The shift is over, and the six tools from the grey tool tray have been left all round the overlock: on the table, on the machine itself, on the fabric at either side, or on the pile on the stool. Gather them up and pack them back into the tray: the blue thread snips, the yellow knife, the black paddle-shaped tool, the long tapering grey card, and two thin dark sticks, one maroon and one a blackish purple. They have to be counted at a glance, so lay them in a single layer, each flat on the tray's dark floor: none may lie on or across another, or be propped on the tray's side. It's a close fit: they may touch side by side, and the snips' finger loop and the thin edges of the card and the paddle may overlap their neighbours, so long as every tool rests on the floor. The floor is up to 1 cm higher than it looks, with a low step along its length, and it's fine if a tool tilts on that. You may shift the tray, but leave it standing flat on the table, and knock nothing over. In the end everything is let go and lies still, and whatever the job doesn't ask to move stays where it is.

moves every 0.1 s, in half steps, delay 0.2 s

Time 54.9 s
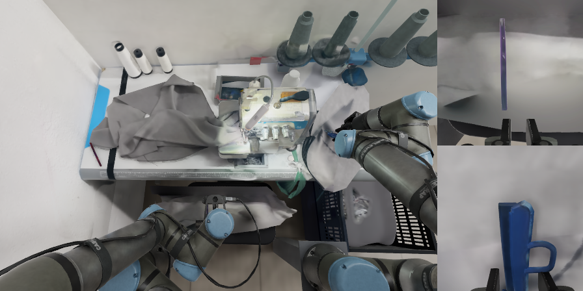C572 R601710325477597510460500408038 L480734244486599500599514502017

R500506500
R500504498
R500500498500500500461
R500500498500500500461
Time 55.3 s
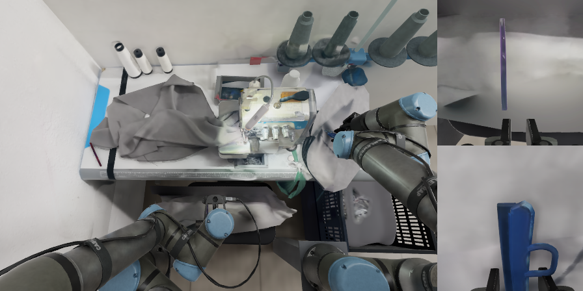C572 R601711325477597510460500408038 L480734244486599500599514502017

R500500500500500500463
R500500500500500500471
R500500500500500500471
R500500500500500500471
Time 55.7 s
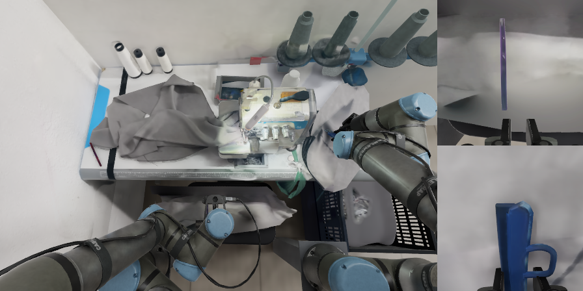C572 R601711325477597509460500408029 L480734244486599500599514502017

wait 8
R503482497
R507466496
R510434506498516498490
R508416519493532497490
R498390539489552494490
R489380554489560494490
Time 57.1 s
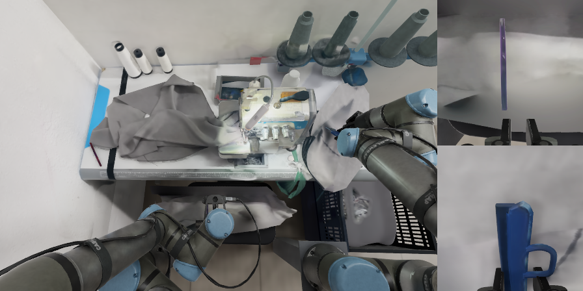C572 R602704325478597509455499411029 L480734244486599500599514502017

R476376569489564494490
R469380574490564494490
R458386581490564494490
R450392582492564493490
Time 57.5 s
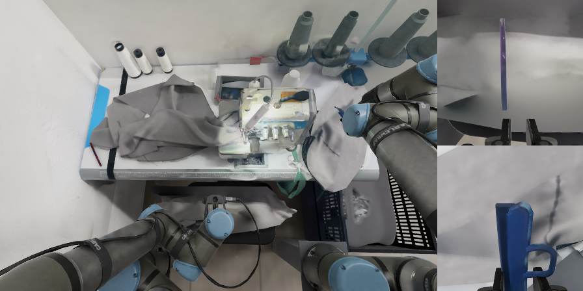C572 R599680337486599509423495437029 L480734244486599500599514502017

R439406587492566493490
R431416589494564493490
R417432592494566493490
R410442593497564495490
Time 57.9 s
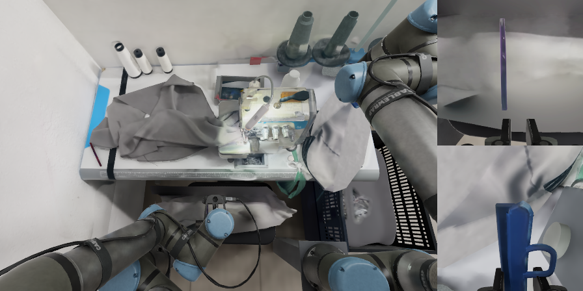C572 R591664350493599509405496468029 L480734244486599500599514502017

R397464590499566494490
R392478587499564494490
R382506577500566492490
R381520573500564492490
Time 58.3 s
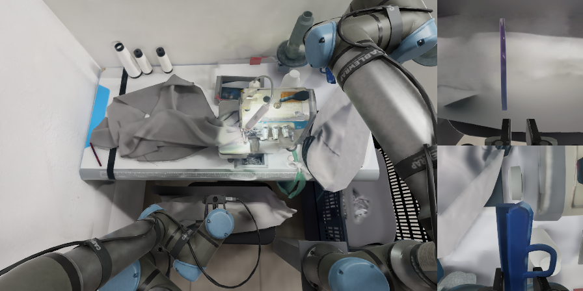C572 R571654368501600508401500514029 L480734244486599500599514502017

R380544559502566491490
R380554552503564493490
R384574539505566493490
R387580535507564492490
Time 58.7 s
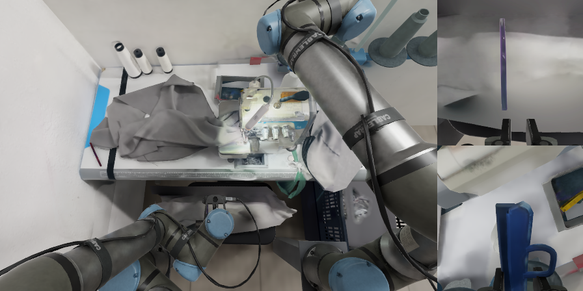C572 R550660380509599507415504553029 L480734244486599500599514502017

R391592524509566492490
R394594519509564492490
R396602512510564492490
R400604509510564492490
